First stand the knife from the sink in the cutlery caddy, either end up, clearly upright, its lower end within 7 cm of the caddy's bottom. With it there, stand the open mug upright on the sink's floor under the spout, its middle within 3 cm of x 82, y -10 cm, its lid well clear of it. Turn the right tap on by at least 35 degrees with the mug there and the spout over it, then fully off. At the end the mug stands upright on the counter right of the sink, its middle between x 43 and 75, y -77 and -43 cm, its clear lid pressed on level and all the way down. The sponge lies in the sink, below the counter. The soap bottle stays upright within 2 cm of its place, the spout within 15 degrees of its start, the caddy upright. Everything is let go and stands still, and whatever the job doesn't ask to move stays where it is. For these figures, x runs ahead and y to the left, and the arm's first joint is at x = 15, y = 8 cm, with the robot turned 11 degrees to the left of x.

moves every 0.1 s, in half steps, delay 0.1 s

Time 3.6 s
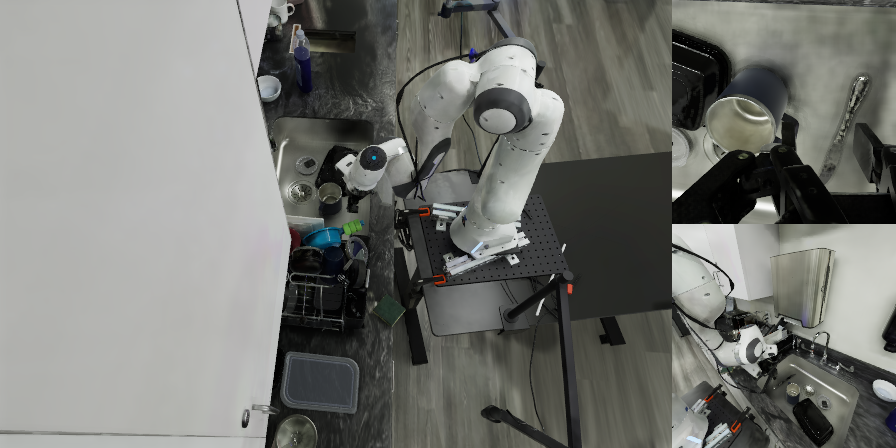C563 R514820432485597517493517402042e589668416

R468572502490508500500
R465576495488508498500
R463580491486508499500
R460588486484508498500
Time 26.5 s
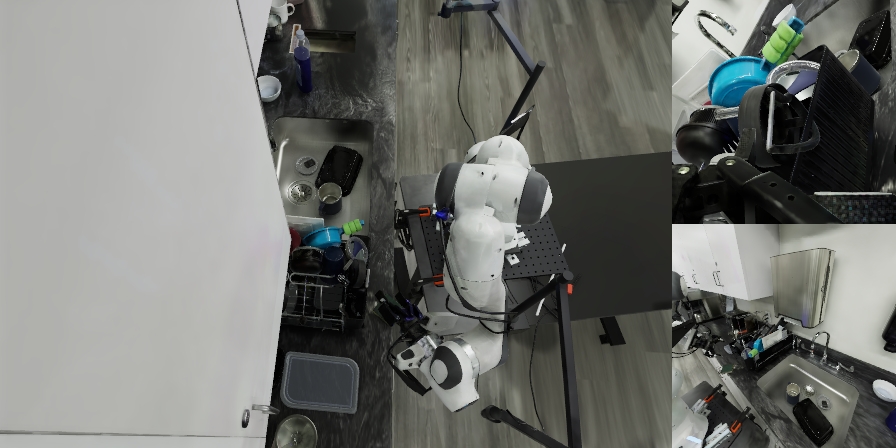C563 R539792346457524587566574512088e580686363

R519516508468542521500
R519510505468542521500
R519506502467542522500
R517504501467542522500
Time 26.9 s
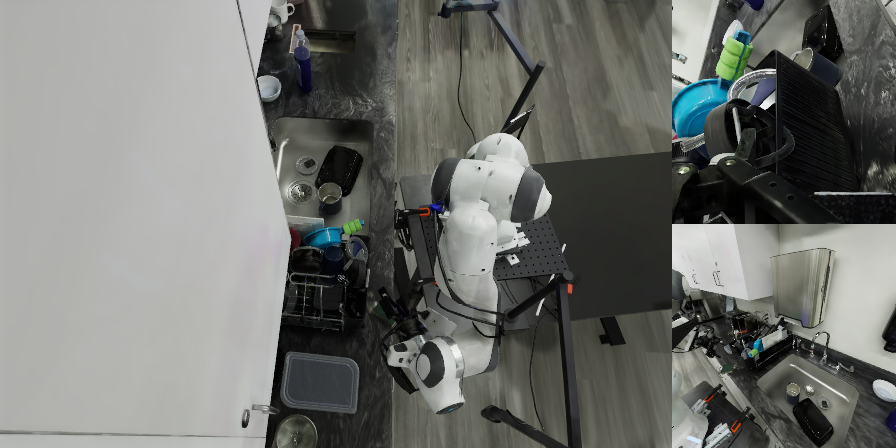C563 R541795346469535589559580489088e579685365

R516502500468542521500
R514502501468540521500
R513504503468540521500
R515506504468540521500
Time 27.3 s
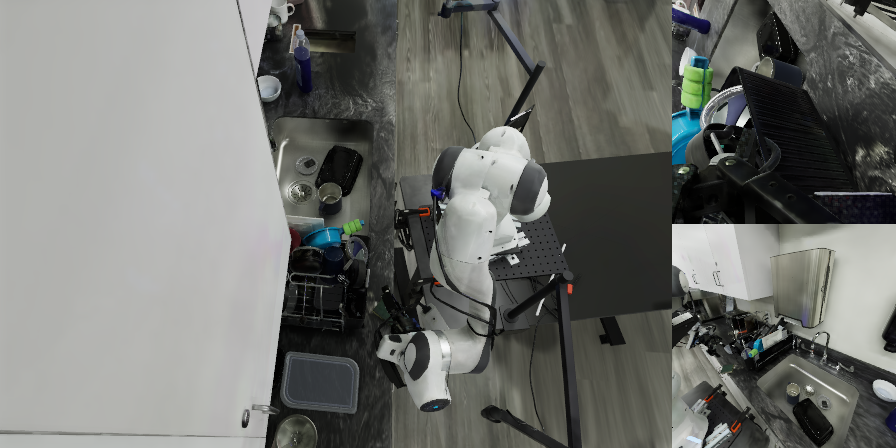C563 R543797345483548586545581464088e580682369

R517508508469542519500
R518510512469540519500
R519510515469540519500
R519512518469540519500
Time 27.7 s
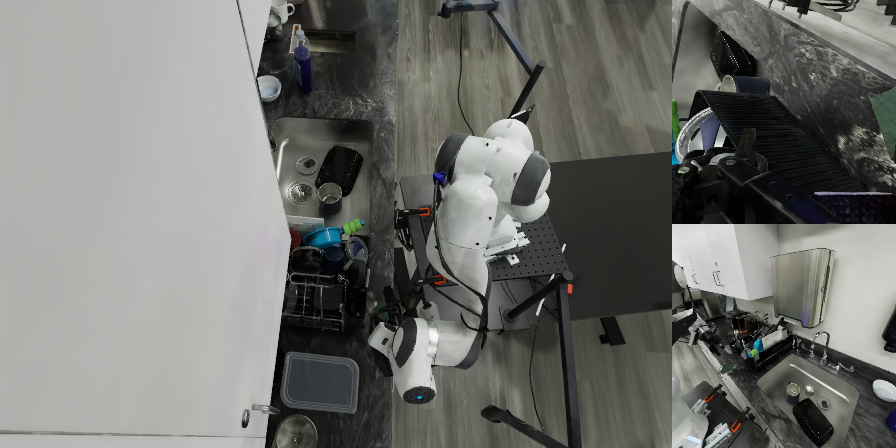C563 R543800342494562578528576441088e581679373

R519512521471540518500
R521512522469540516500
R521514522469540516500
R521516522469540516500
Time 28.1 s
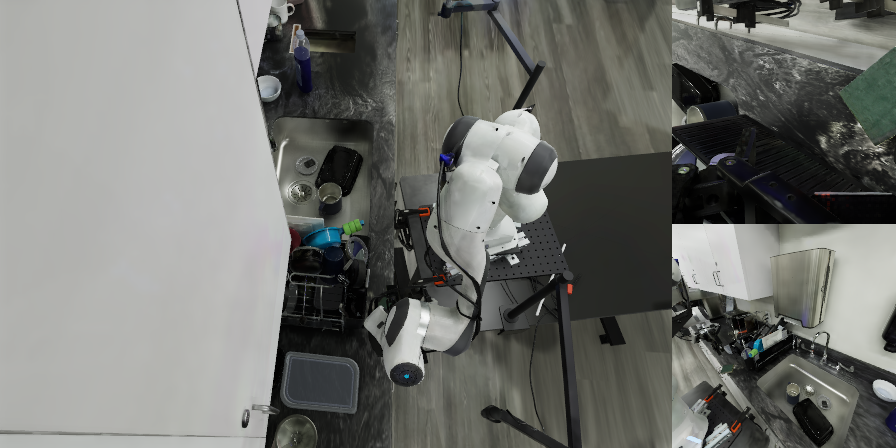C563 R544803341503575566507565425088e584675379

R520516523469538516500
R521518525469538516500
R521520525469538516500
R521520525469540516500
